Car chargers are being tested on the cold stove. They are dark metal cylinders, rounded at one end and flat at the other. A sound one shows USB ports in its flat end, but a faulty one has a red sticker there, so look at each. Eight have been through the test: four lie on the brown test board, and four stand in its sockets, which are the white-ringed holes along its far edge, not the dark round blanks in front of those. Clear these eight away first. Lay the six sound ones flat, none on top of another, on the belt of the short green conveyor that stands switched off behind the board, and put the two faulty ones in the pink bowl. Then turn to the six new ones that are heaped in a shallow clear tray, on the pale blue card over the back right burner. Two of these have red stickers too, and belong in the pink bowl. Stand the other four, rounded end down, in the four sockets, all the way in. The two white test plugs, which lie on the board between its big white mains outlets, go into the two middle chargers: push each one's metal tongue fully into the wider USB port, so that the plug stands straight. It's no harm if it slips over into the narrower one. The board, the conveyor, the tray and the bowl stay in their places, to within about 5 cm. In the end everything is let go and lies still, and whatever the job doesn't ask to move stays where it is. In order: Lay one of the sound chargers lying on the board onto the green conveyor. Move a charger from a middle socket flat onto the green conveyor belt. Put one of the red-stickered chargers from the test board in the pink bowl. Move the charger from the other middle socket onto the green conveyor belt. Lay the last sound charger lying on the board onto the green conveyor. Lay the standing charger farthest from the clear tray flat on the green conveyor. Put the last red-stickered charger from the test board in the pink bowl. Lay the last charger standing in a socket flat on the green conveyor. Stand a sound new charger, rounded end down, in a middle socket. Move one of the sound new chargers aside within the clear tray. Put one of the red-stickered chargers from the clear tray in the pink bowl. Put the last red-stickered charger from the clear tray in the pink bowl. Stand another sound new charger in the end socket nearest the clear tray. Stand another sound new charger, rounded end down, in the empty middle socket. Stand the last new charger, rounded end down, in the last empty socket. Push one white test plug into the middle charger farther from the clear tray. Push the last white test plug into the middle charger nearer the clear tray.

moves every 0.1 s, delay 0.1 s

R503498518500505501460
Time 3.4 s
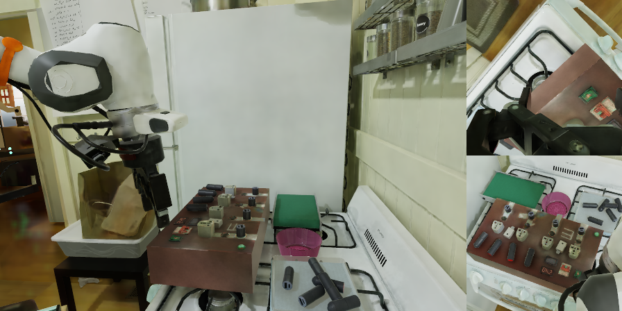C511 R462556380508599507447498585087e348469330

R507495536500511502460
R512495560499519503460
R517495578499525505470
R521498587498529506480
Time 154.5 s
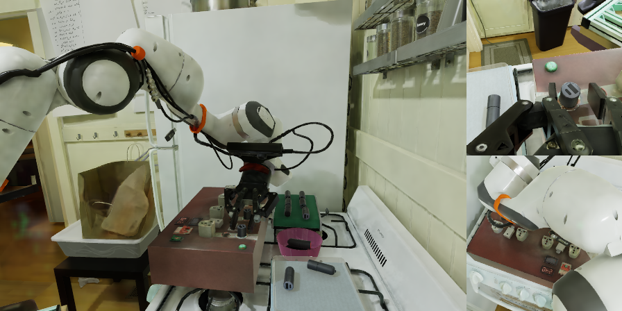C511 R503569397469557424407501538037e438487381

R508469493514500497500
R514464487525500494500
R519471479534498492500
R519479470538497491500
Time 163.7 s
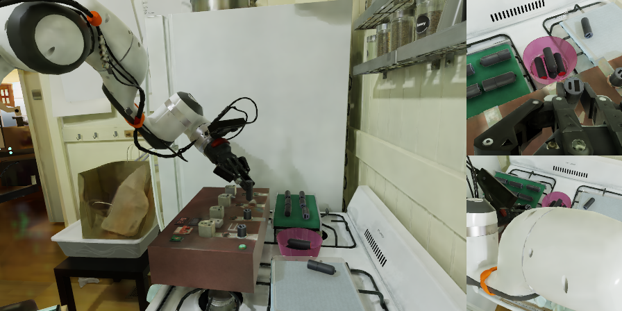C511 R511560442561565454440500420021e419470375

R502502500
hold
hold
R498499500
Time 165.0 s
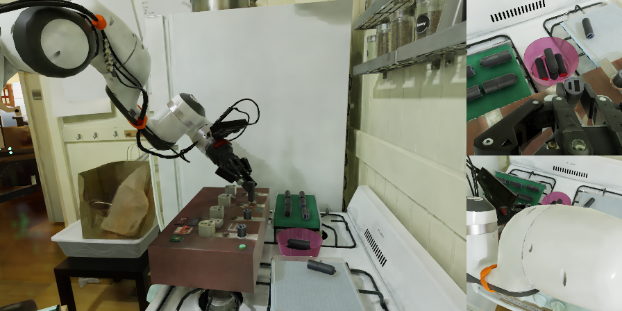C511 R512560442561564453440499420021e420471375

R499517499503501498490
R499520501503500499490
R500522503503500499490
R501519504504500499490
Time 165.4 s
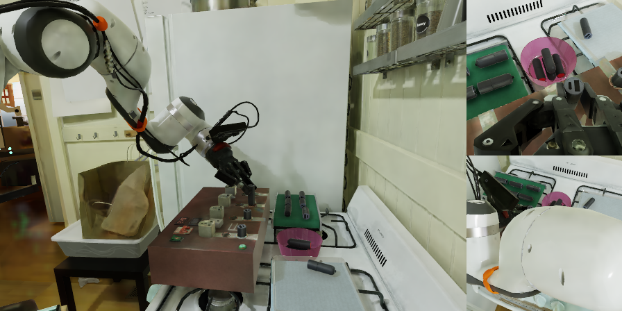C511 R512563441561563452439499421021e420471376

R500516504504500499490
R500514503504500500490
R499513502504500500490
R499513502504500500490
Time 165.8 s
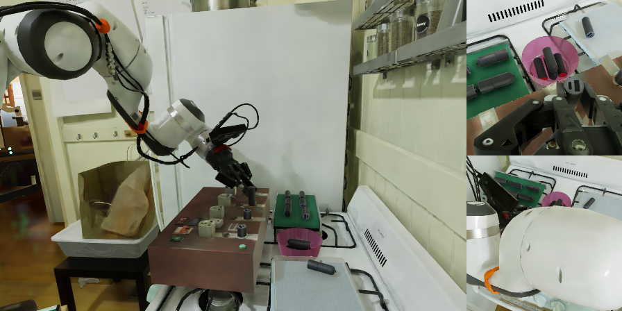C511 R513564441562563453439500421021e421471376

R499513502504500500490
R499511501
R498509500
R499504501
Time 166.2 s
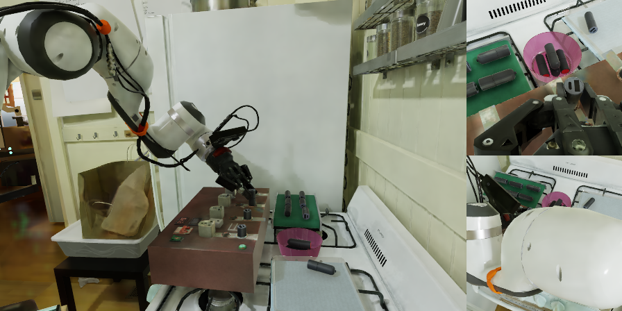C511 R513567441562564454439502421021e421472376

hold
R499498501
R499498501
R499498501
R499498501
R499498501
R499498500
R499498500
R499498500
R499498500
R499502500
R499505500
R499508500
R499511500
R499512500
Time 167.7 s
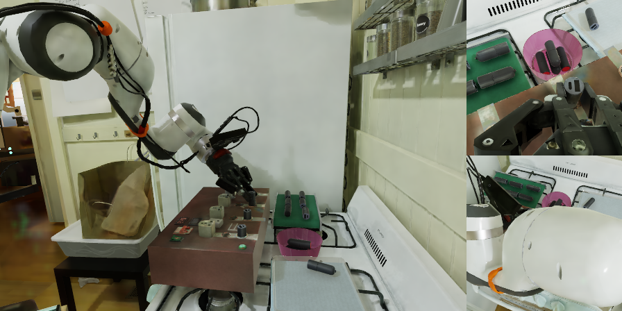C511 R513568441562564455439503421021e422472376

R499513500
R499512500499500500516
R499511500499500501516
R499510500499500501516
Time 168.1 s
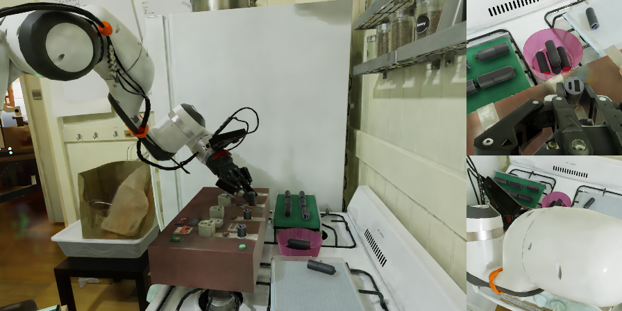C511 R512568441562564455439503421025e422472376

R500508501500500500508
R503489499
R505471498500500501500
R518465477502499503500
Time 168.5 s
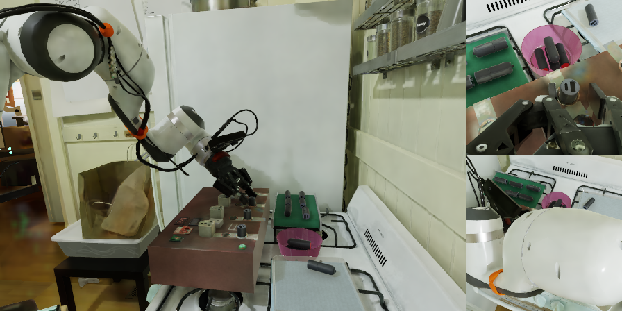C511 R512569441562564455439503421037e422472375

R529463455502498507500
R539475434503496510500
R543489421504495511500
R541505418504494512493
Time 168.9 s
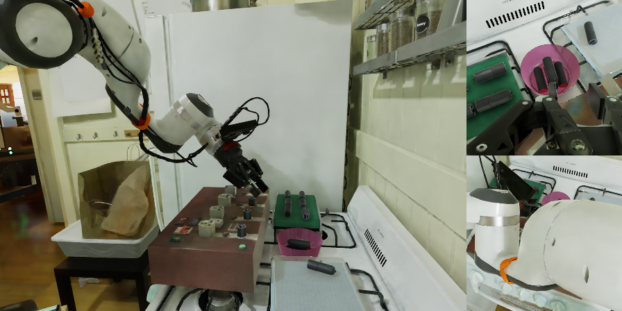C511 R521562431559569458440503420037e419468370

R537514420504494512493
R533525426504494512495
R531532432504494511500
R523541447504494510500
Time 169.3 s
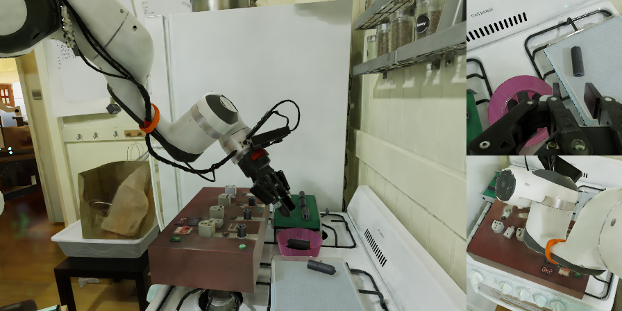C511 R534567407553577465443502418030e418466361

R517548462503494509500
R509537481502495507500
R506523494501496504500
R505508500499496502500
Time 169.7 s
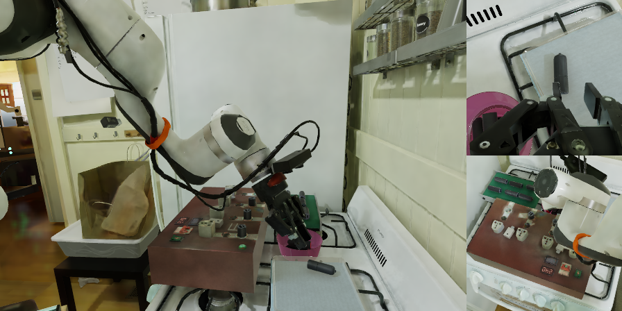C511 R538579395548582470445501416030e422467357

R505499501499497500500
R506496500498497500500
R506496499498497500500
R506496499498497500500
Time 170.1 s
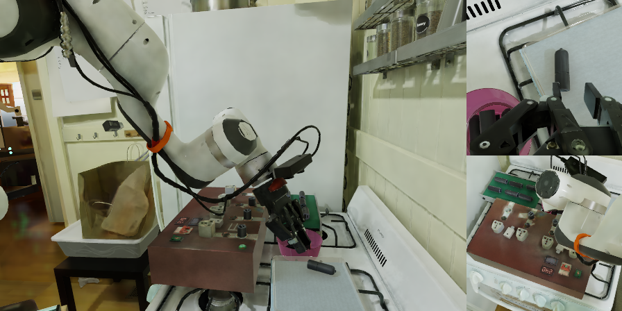C511 R538581395547583471446501416030e424468357

R505497499
R504498499
R503499499
hold
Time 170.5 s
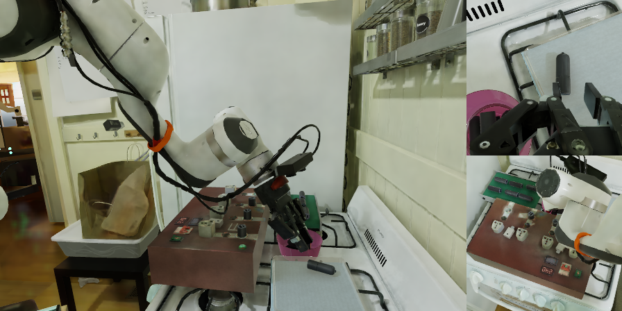C511 R539580395548583470448500415030e424468357

hold
hold
hold
hold
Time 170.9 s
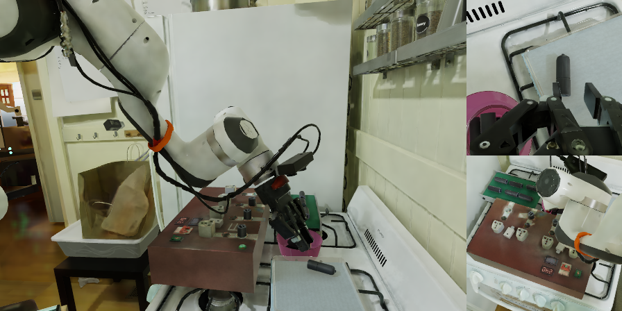C511 R540580395548582470448500415030e424468357

hold
R507513497
R514524493500502500500
R514531494
R512534497
R508529501502502500500
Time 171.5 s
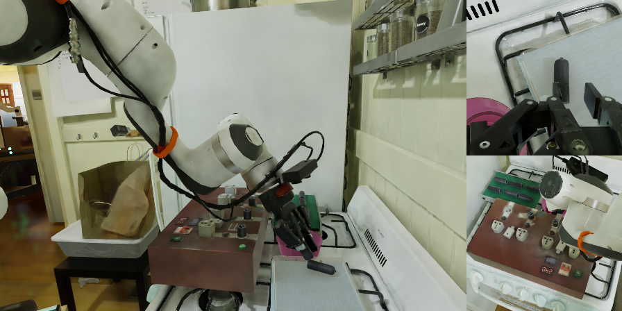C511 R542585392548582469448498414030e427470357

R504522503503502499500
R501514502502502499500
R500509502502502499500
R500503502502502499500
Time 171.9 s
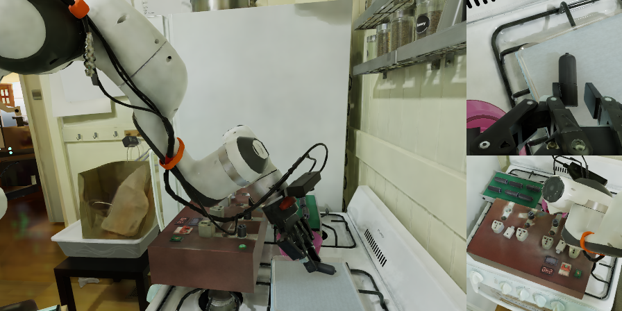C511 R543592392547583470449498414030e432473357

R501500502502503498500
R501499502502503498500
R500500502502502499500
hold
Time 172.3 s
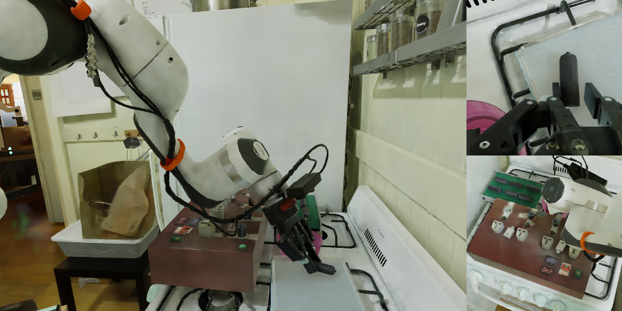C511 R543592392547583470448499415030e432473357

hold
hold
hold
hold
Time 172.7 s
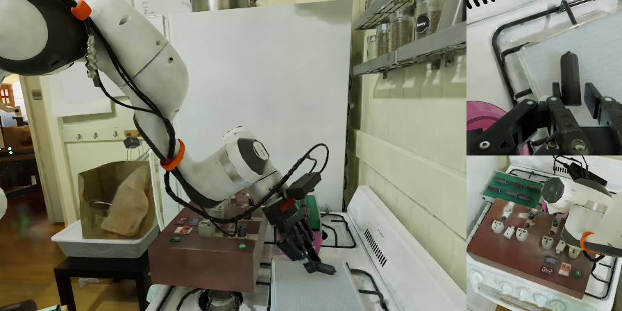C511 R543592393548583470447500415030e432473357

R500500500500500500470
R500500500500500500470
R500500500500500500473
R500500500500500500479
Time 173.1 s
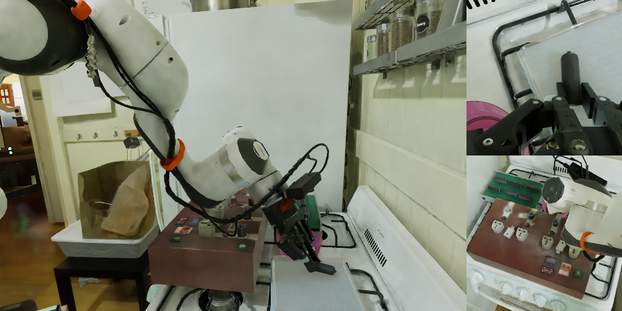C511 R543592393548583470447500415021e432473357

R498481500501501501479
R497463501503501502479
R490448516510502509490
R482438530517502516490
R476441543522502522490
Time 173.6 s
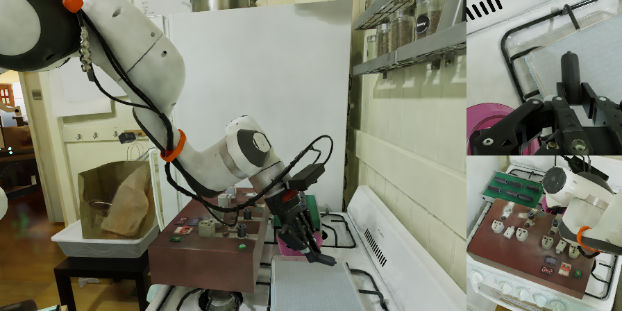C511 R544585396544586475445505417021e430471357

R472449549523503525490
R469462554524502528490
R468471557526502530490
R469477559527502531490
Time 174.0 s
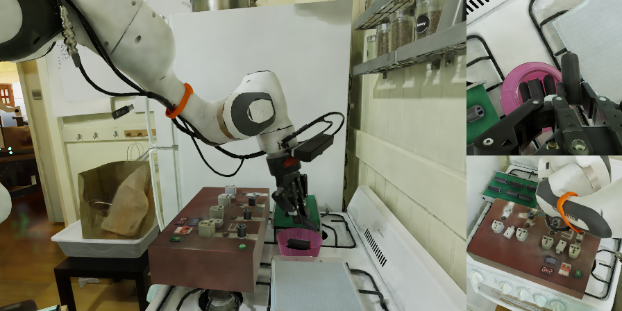C511 R538570411523597497437513423021e426469355

R472481561528502532490
R473483564529501533490
R474483566530500534490
R474483568530500534490
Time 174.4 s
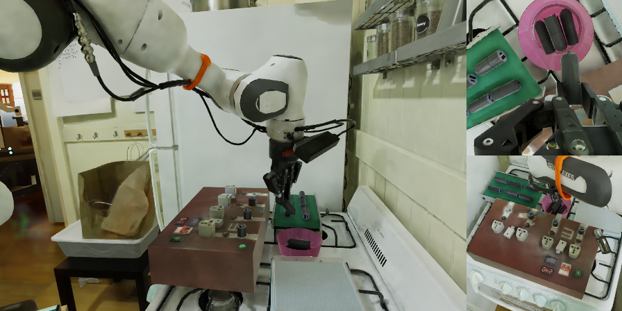C511 R530564427496597523428513432021e431472354

R474481570530500534490
R473480572530500534490
R471479574529500534490
R473485569526500532490
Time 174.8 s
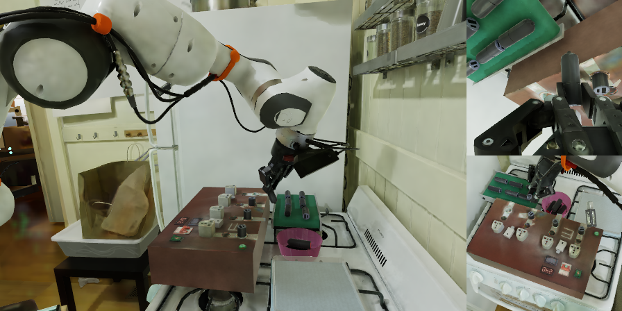C511 R523562446470582548422508438021e442481353

R474491565524499530490
R481492546517498521490
R488490529512498514490
R491490514507497508490
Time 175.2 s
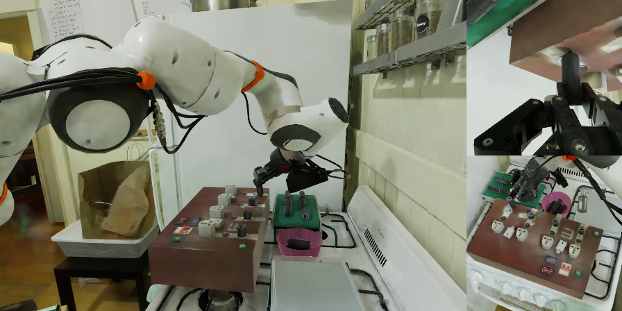C511 R518562462454562563419501441021e452492354

R491490508505497505490
R490490507504497503490
R490490507504497503490
R491490505503497502490
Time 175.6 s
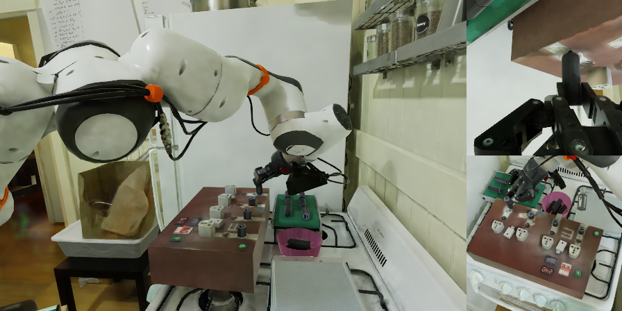C511 R518562464452559565419499441021e453495354

R495491503503497501490
R498493500
R501496499
R501499499
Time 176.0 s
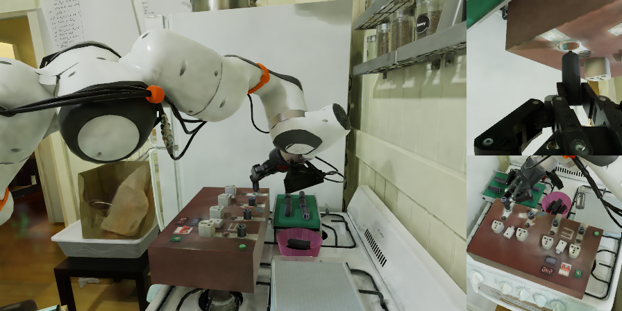C511 R516560465449557565420499439021e454495355

hold
hold
hold
hold
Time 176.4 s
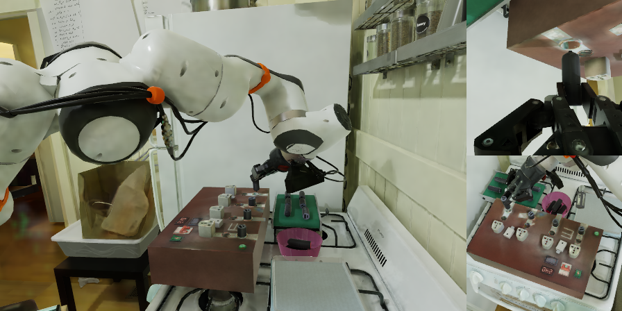C511 R516560465449556565421500439021e454496355

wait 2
R500503499501501501490
R500506500503501501490
R500511500503500501490
R500515500
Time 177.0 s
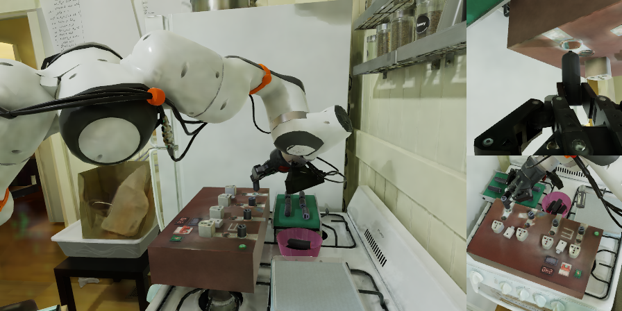C511 R516560465449555566421500439021e454496354

R499518500
R500518500
R500513500
R501509500
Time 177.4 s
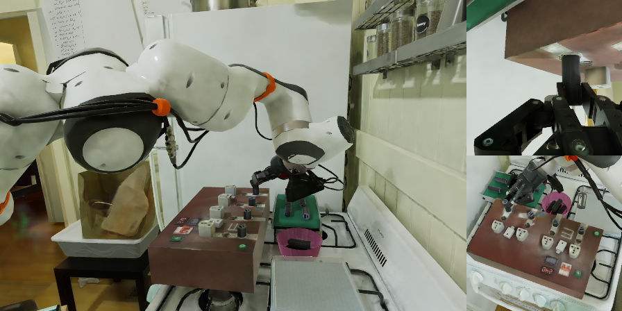C511 R516564465447553567422500438021e455498354

R502507500
R502506500499502498490
R502506500499502498490
R502506500498502498490
R502506500498502498490
R502505499
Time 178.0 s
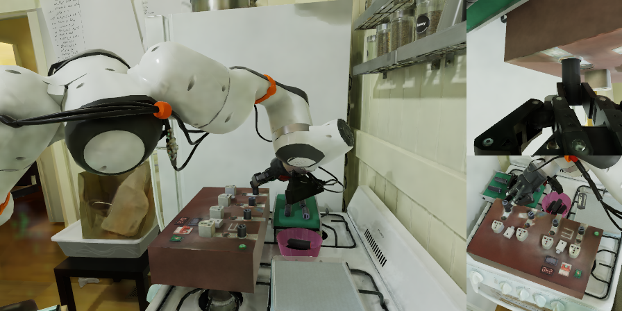C511 R516565465447552567422500438021e456499354

R502503499
R502502499
R502501499
R502500499
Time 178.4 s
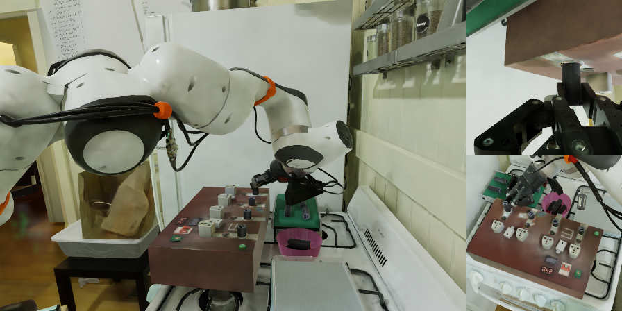C511 R516566465448553567421500439021e456499354

R502499499
R502499499
R502499499
R502499499
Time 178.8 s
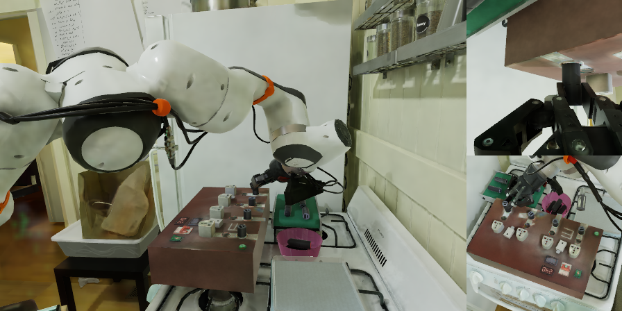C511 R516566465449554567421501439021e455498354

R502499499
R502499499
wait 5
R500505500
R500509500
R500513500
R500516500
R500516500
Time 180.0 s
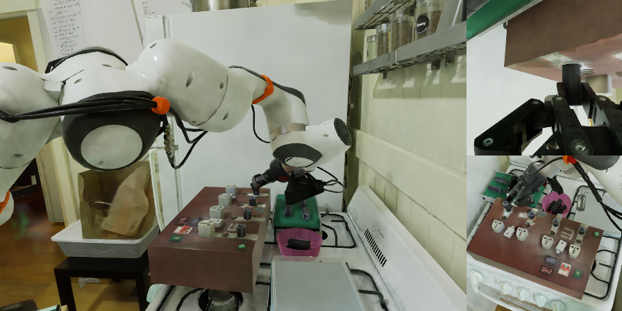C511 R516566465450555567421501439021e455498354

R500515500
R500515500501500501516
R500514500501500501516
R500514500501500501516
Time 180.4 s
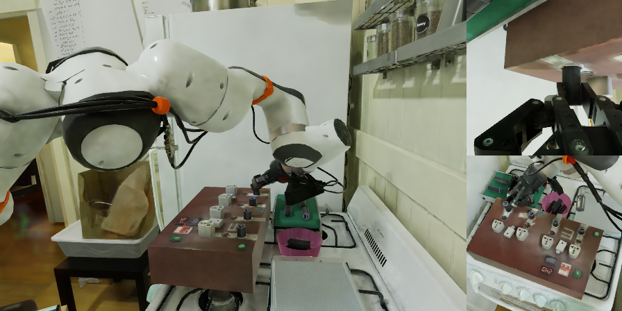C511 R517567465450555567420501440025e455498354

R495511501502498502508
R491493504501497500500
R490477505500497498500
R483471503494497487500
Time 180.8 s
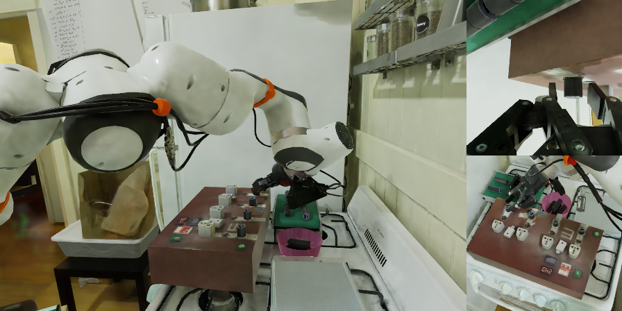C511 R518569464451556567420502440037e455497354

R477470499488496476500
R469477495482495467500
R461484491478494463500
R458492487476493462493
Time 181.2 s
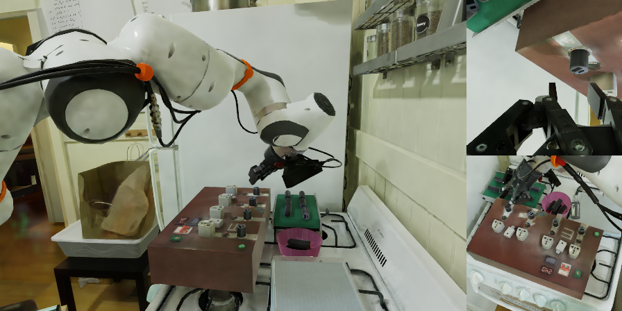C511 R516561467463571560424514437037e447487356

R459498482475493462493
R463503478474494463495
R466504477473496464500
R468503478473496464500
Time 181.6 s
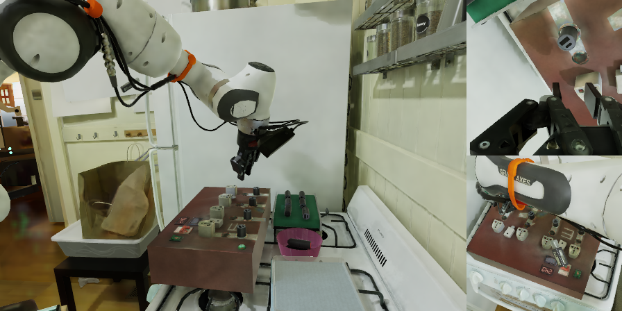C511 R507559467491592539439525425030e428471361

R469502480473496465500
R469501481473496466500
R469500483473496467500
R469500484474497468500
